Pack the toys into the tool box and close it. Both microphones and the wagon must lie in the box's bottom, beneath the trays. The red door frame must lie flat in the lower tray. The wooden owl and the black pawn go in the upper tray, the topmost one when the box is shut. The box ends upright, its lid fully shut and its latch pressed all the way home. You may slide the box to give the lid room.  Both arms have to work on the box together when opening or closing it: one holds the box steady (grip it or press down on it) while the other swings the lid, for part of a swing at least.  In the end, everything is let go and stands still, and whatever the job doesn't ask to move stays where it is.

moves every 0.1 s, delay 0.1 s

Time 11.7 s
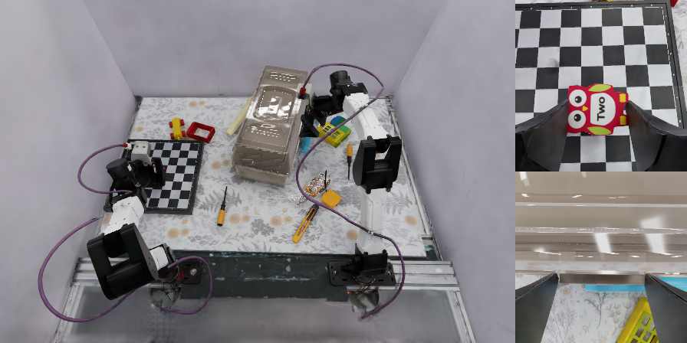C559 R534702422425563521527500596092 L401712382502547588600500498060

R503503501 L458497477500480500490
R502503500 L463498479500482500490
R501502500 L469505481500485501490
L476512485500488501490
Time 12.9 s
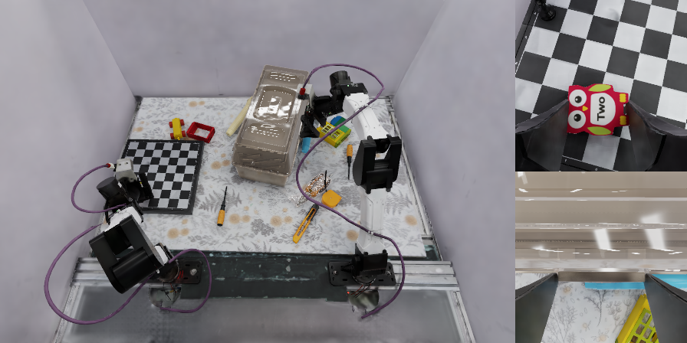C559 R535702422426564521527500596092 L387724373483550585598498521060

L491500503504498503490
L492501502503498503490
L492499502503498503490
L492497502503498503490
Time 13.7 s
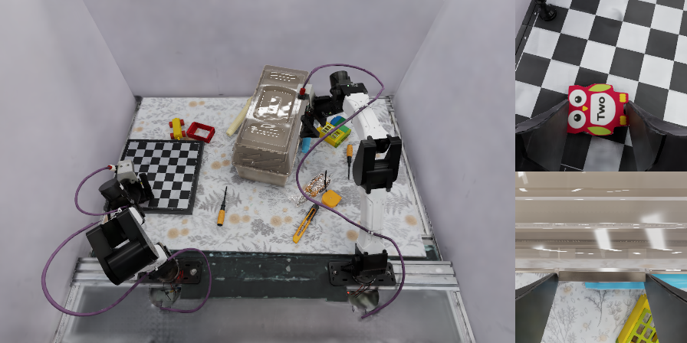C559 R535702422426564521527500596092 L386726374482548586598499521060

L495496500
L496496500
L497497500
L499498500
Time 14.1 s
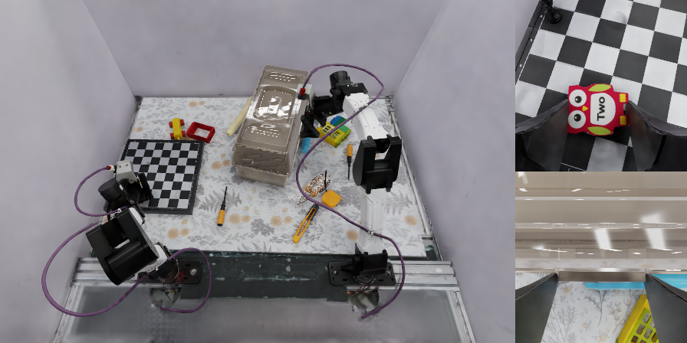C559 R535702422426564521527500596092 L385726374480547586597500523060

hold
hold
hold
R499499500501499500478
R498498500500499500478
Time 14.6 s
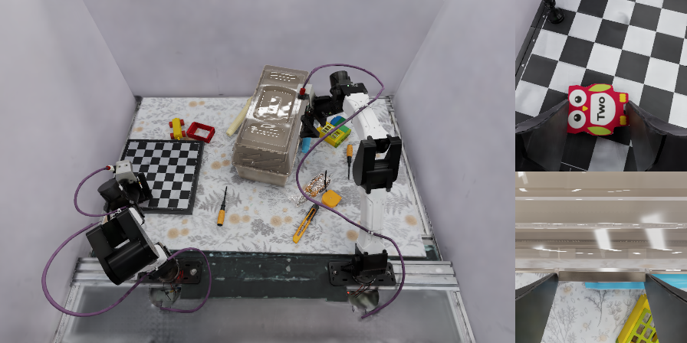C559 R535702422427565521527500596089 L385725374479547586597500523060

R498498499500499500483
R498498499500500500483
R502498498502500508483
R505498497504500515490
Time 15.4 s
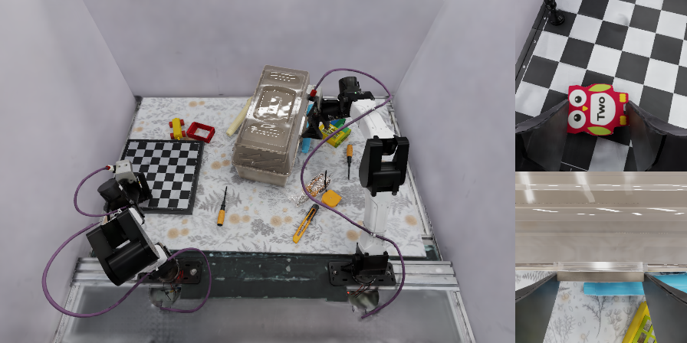C559 R537702421415547524527500596088 L385725374479546586597500523060

R508501495506498524509
R510503495506498523500
R512507494504499516500
R514510494503499510500
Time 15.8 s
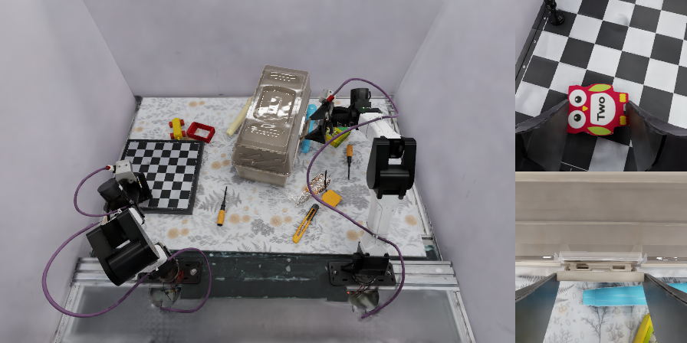C559 R541704421407526526527500596089 L385725374479546586597500523060

R512512494502499505500
R512515494501499503500
R513521494501499503500
R513527494
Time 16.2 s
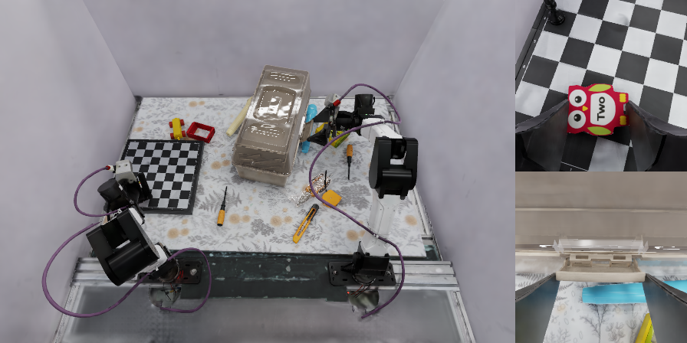C559 R542706420406522526526500596089 L385725374479546586597500523060

R511531495
R507534496
R504527497 L500500500500500500525
R502520497 L500500500500500500525
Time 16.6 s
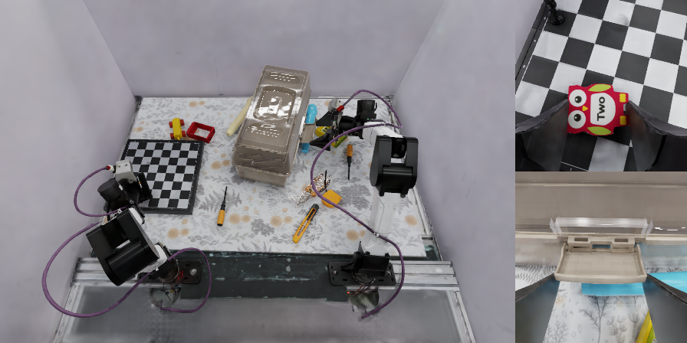C559 R545712419405520525526500597089 L385725374479546586597500523060

R501514497 L500501500500500500524
R501512497
R501512497
R501512497
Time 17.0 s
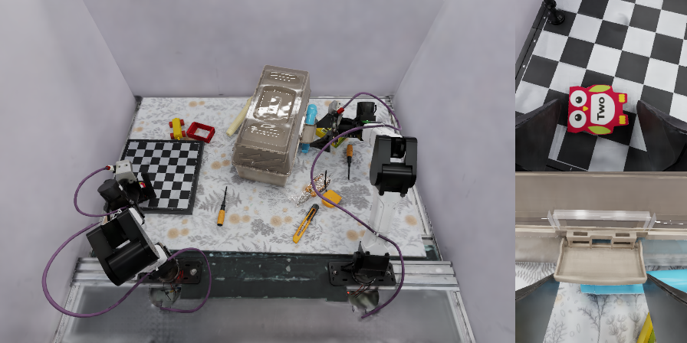C559 R545713419405520525526499597089 L385725374479547586597500523084

R501511497
R501508498499501499490
R500505497
R500503497
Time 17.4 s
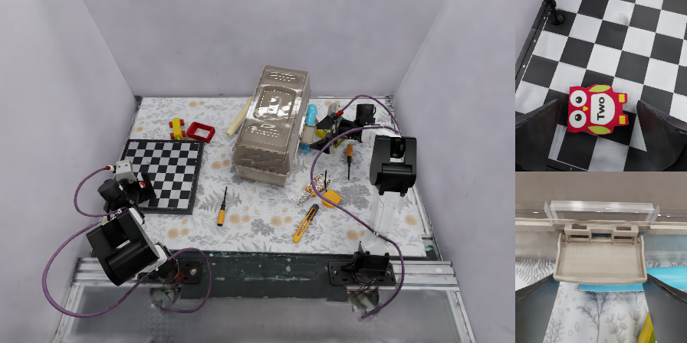C559 R545715419406521526526499596089 L385725374479546586597500523084

R500503497
R500502497
R493500488495496503490 L500488500
R486498479492491506490 L500475499
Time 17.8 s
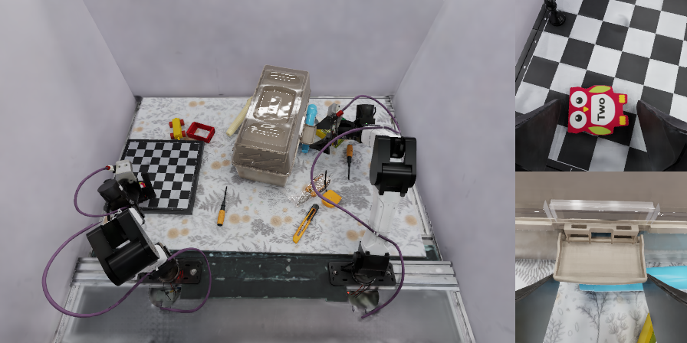C559 R545715419406521526526499596089 L385725374479546586597500523084

R484498473492491506490 L504461504498501499500
R485497469493492507490 L506450510498502500500
R485497470493493507490 L505463509497502499500
R484496467493493507490 L517485513493504497493
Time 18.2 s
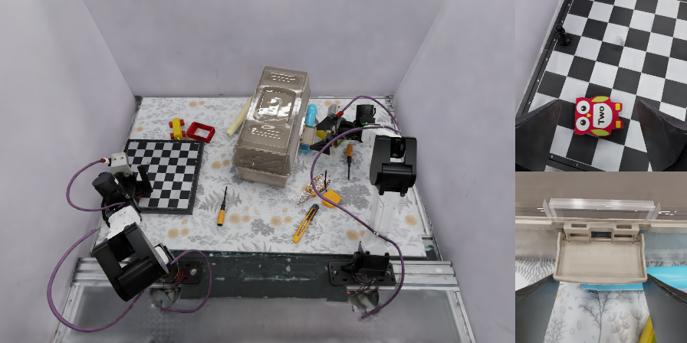C559 R545716417405521525525499597089 L386711377480543588598503521084

R484494468493493507490 L525503517489504496493
R483493468493494506490 L532503528488506497494
R484492472493494506490 L521498523492504499500
R483491472493494506490 L515495523493502500493
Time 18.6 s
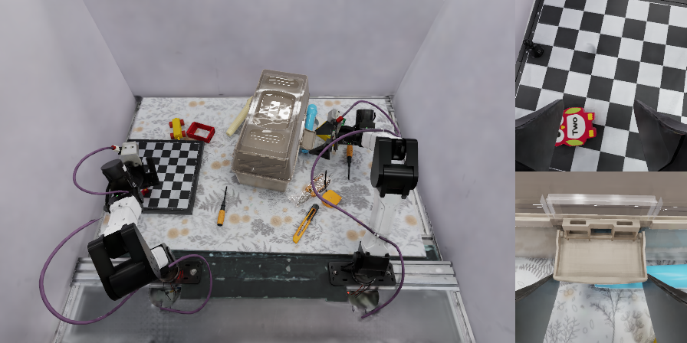C559 R544717413405520524525499597089 L396713384489552585599501512077

R482490473493494506490 L516496524493502500493
R482490470493494506490 L523496532492504500495
R482490472493494506490 L522495527494505500500
R481490473494494506490 L520495526493504501493
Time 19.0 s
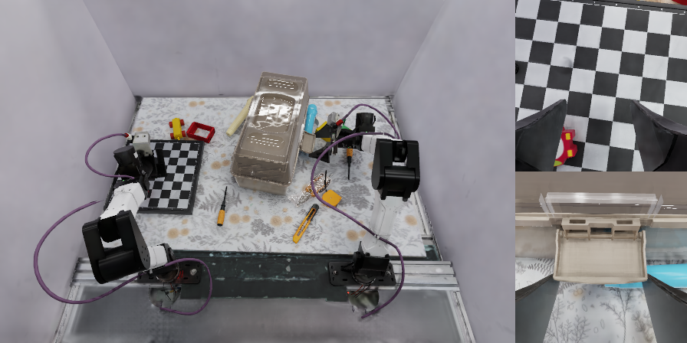C559 R543717410405520524525500597089 L403713392494557582600502506071

R481489473494494506490 L520496526493503501493
R481489471494493506490 L525496533492505501495
R481489474494493506490 L522496527493505500500
R481488474494493506490 L521497525493504500493
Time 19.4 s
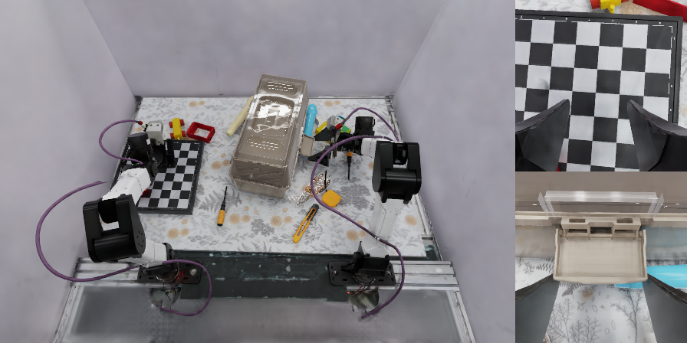C559 R542717407405520524525500597089 L411713400499562578600503499064

R481488472494493506490 L521497526492504500493
R480488469494493506490 L527497532491506501494
R481488472494493506490 L524497526492505501500
R483487476494493506490 L524499523492505501493
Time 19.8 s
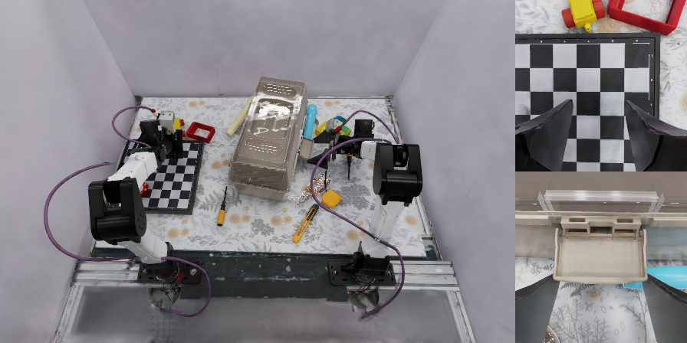C559 R541718403405520524525499597089 L419713410504567574600503493057

R484487481494493506490 L523500522491505500493
R485487482494494506490 L528499529490506500495
R485487482494494506490 L524499524492505500500
R485487482494494506490 L525500522491506501493
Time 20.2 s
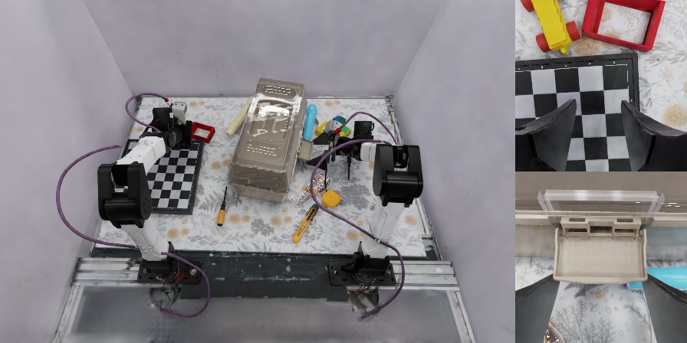C559 R541718403405520524525500597089 L427714419508571570599502487050

R486487484494494505490 L525500521490506501493
R487487486494494505490 L528499526490507501495
R489487487494494505490 L524500520491506501500
R494488492495497504490 L521502513491506501493
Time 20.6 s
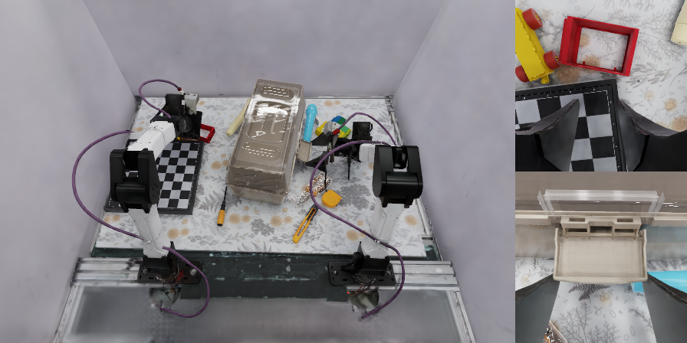C559 R538717401405520522523500597088 L435714428511575565598502481044

R499489498497500503490 L517502509491505501493
R504490504498502502490 L516500511492505501494
R507491506499504501490 L516500509493505501500
R508491508500505501490 L514500505493505501500
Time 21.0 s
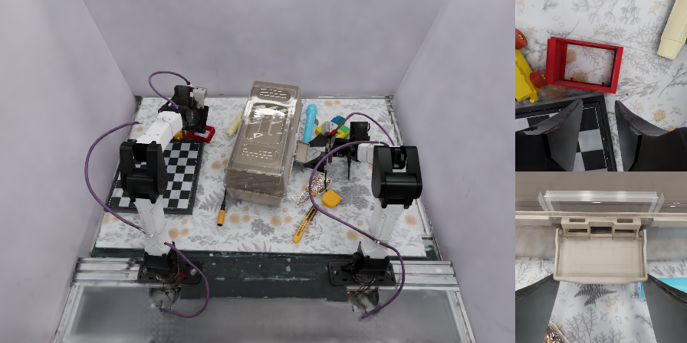C559 R537717400404520521522501598088 L439715433513579561597501478037

R508491509500505500490 L511500502494504500500
R510492511501506500490 L510499502495504500500
R511492513501506499490 L509499502495504500500
R511492514502507499490 L511498503495504500500
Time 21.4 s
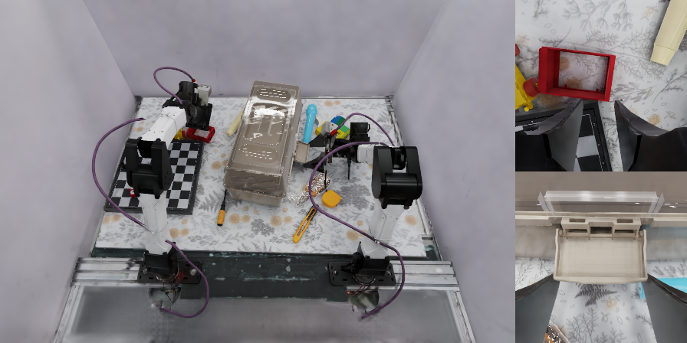C559 R537717400404520521522501598088 L441715435513581558597501476037

R512492515502507498490 L512498503496505500500
R513492515502507498490 L510499500496504500500
R513493515502507498490 L508499497496504500500
R513492516502507498490 L505498497497504500500
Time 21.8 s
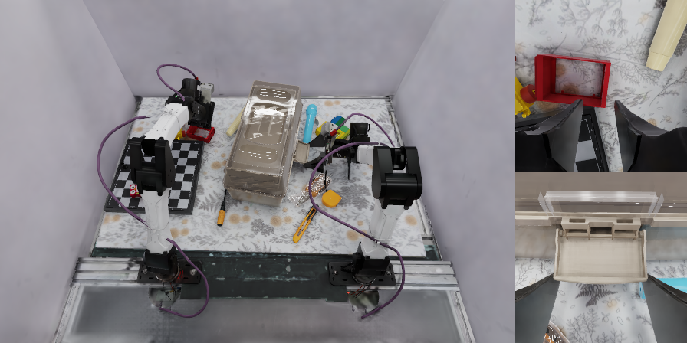C559 R537717400404520522522501598088 L443716436514582556597501475037

R513492516502507498490 L505497497498503500500
R513492515502507498490 L505497497498503500500
R513492516502507498490 L505497498498503500500
R511493514501507498490 L504497498499503500500
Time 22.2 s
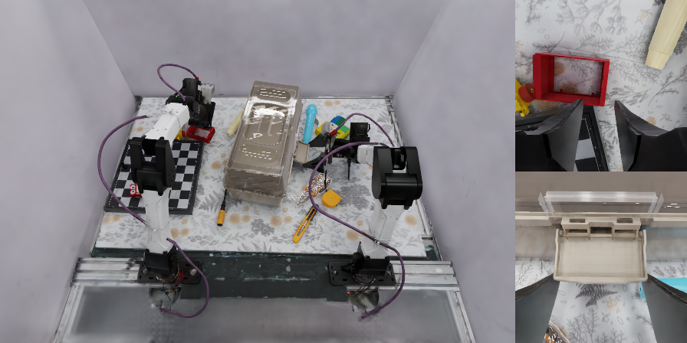C559 R537717400404520522522501597089 L444715436514582555597501474037

R509494513501506498490 L503499499
R509496512502505498490 L501501498
R509499511503504498490
R508500510503504498490
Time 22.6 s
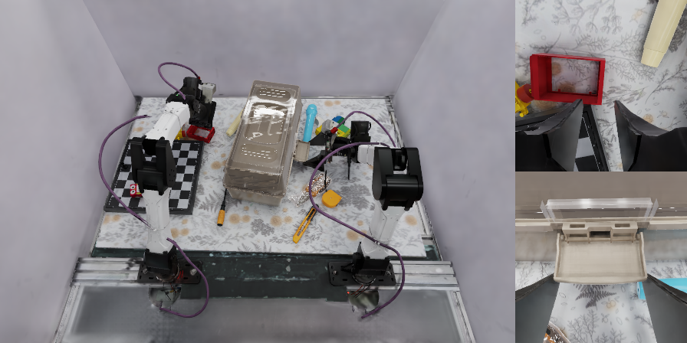C559 R537715401405520523524502597089 L444715435515583554596500472037

R508501510503504498490
R508501509503503498490
R507502508503503498490
R506502507503502498490
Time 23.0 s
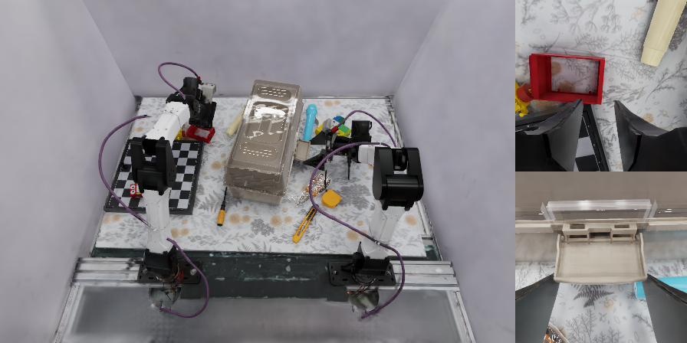C559 R538715402405520525526502597089 L444715435515583554596500472036

R504502506503502498490
R502502505503501498490
R501502504503501498490
R500501503
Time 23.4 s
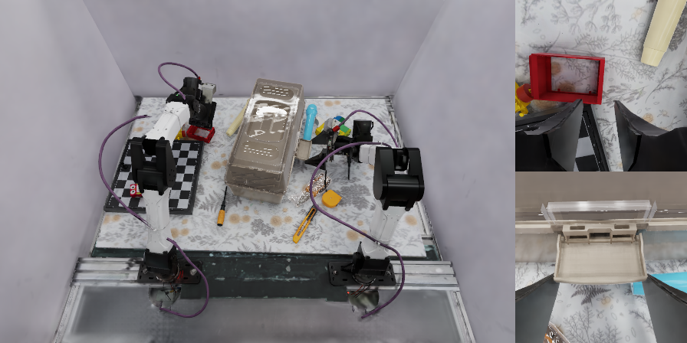C559 R539715402405520526527502596089 L444715435515583554596500472036

R500501502
R500501502
R500501502
R500501502
R500501502
R500501502
R500501502
R500501502 L502511503500503500500
R500501502 L503521505500505500500
L503523505500506500500
L502528503499505500500
L501528501498503500500
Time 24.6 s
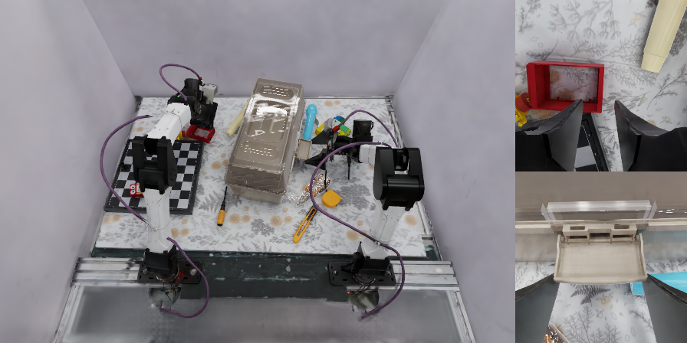C559 R539715402405520526527502596089 L445720437518582554595501469036

L501525502
L501523502
L500521500
L500519498
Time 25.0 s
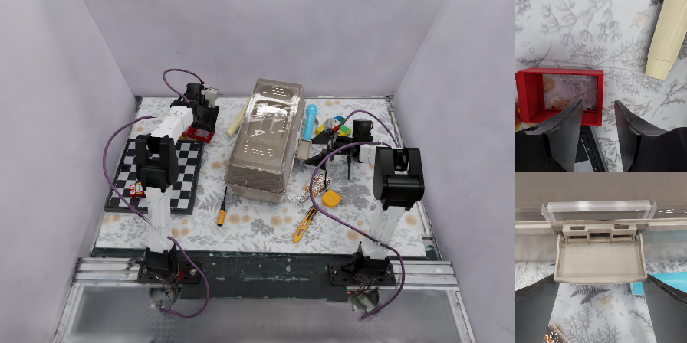C559 R539715402405520526527502596089 L446724439518582554595500468036

L500518497
L500517496
L499518496
L499516496
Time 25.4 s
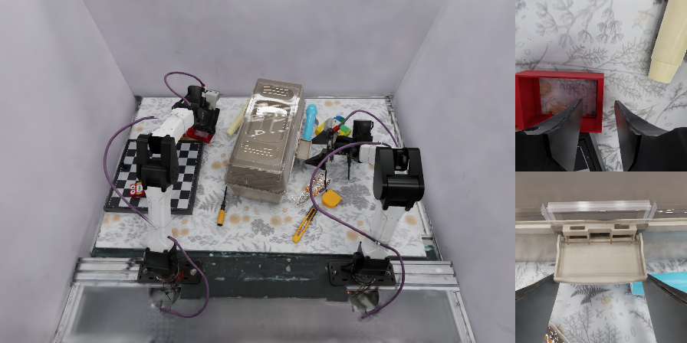C559 R539715402405520526527502596089 L446727439518582555595501468036

L499513496
L500511496
L500510496
L499509495
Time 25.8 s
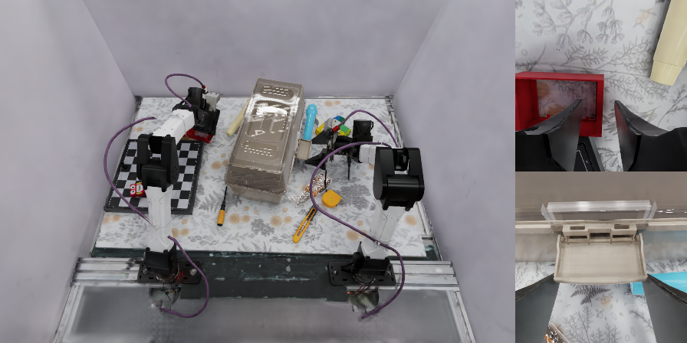C559 R539715402405520526527502596089 L446728439518582555595501468036

L499509495
L499509495
L500506497
L500503499
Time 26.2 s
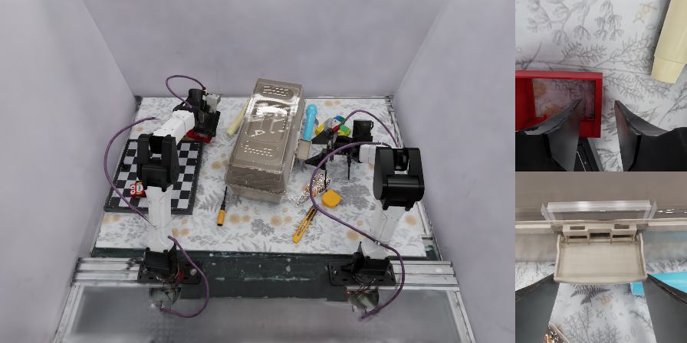C559 R539715402405520526527502596089 L446730438518583553595500467036

hold
hold
hold
L500499500500500500464
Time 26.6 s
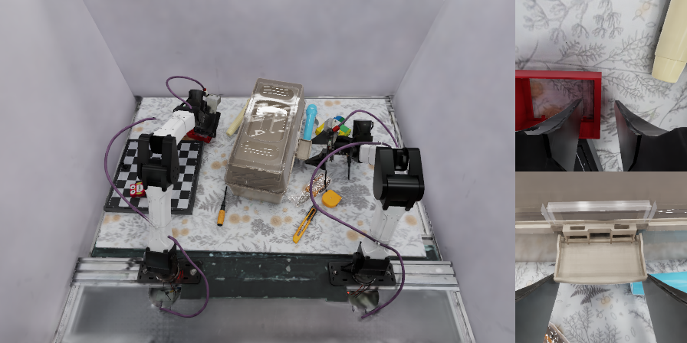C559 R539715402405520526527502596089 L446730438518583553594500467036

L500499500500500500464
L500499500500500500477
hold
hold
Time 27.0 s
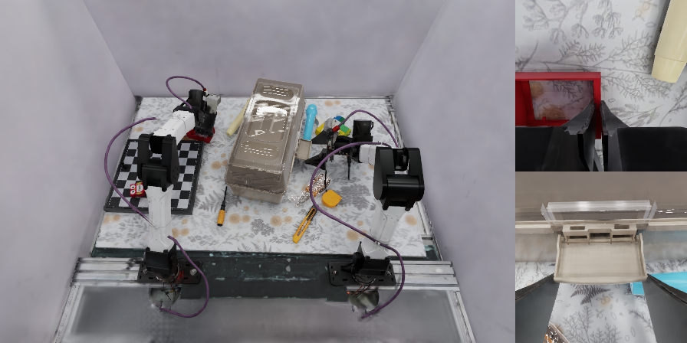C559 R539715402405520526527502596089 L446730438519583553594500467005

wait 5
L503490501
L505482503
L506469503
L506458505
L504453498
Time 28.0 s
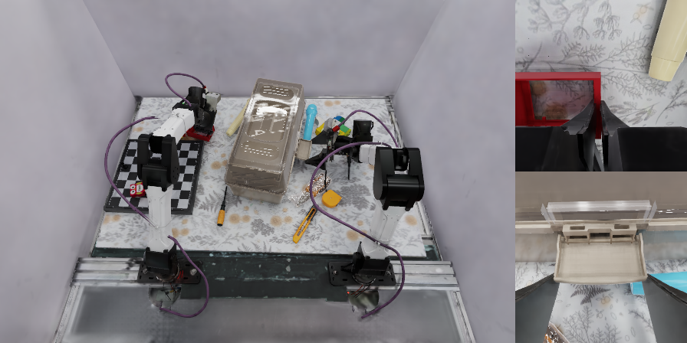C559 R539715402405520526527502596089 L446725439519583553594500467005

L502453490500498500496
L496465473499496500496
L492468461500493500496
L490466455503492500496
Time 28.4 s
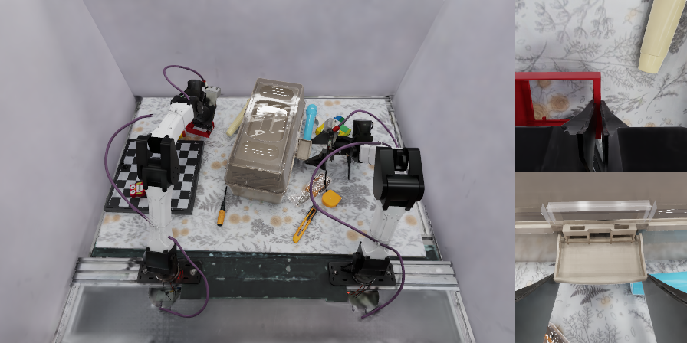C559 R539715402405520526527502596089 L446721433518585549594499467005

L488465457506490500496
L488469463508490500496
L487476464507489500496
L490480475507490500496
